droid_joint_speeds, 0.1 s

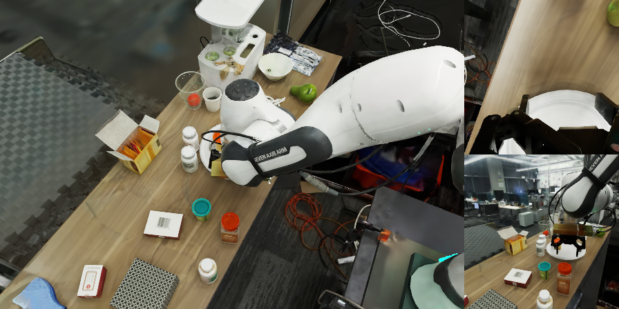R joints 20 27 -21 -119 15 144 51, 591 -14 46, 2 1 -100, 90 44 2, 82. Camera 372 400 851, 27 -48 -83, -87 -49 0

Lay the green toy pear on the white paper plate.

[-0.07, 0.02, -0.37, 0.00, -0.08, 0.01, 0.44, 0.00]
